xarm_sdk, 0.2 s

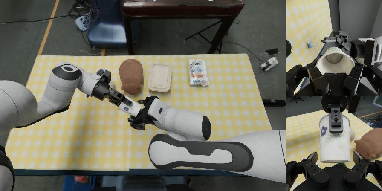R 444 -2 196, 38 70 -61, 88 -48 -1, 85. L 457 21 231, -46 -86 -24, -11 -21 97, 66. Camera 234 -42 864, 39 0 -92, -3 -100 -1
right.set_servo_cartesian([444.1, -1.6, 196.2, -179.5, -52.6, 60.8])
right.set_gripper_position(850)
left.set_servo_cartesian([457.5, 20.9, 230.6, 103.9, 0.0, -28.0])
left.set_gripper_position(660)

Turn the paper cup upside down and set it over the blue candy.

right.set_servo_cartesian([444.0, -1.2, 195.8, -179.8, -52.1, 61.1])
left.set_servo_cartesian([457.4, 20.9, 230.6, 104.0, 0.2, -28.0])
